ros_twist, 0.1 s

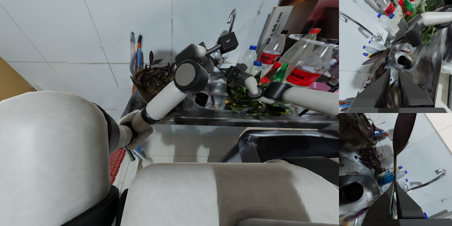R 582 -208 207, 82 57 2, 24 -37 90, 4. L 482 -93 257, 64 -59 -49, -73 -30 -61, 18. Base. Camera 63 59 421, 70 0 -71, 0 -100 1

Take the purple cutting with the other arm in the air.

right_twist: {linear: {x: 0.019, y: 0.018, z: -0.016}, angular: {x: 0.88, y: 0.66, z: -0.03}}
right_gripper: {position: 0.004}
left_twist: {linear: {x: 0.000, y: 0.000, z: 0.000}, angular: {x: 0.00, y: 0.00, z: 0.00}}
left_gripper: {position: 0.020}
cmd_vel: {linear: {x: 0.000, y: 0.000}, angular: {z: 0.00}}
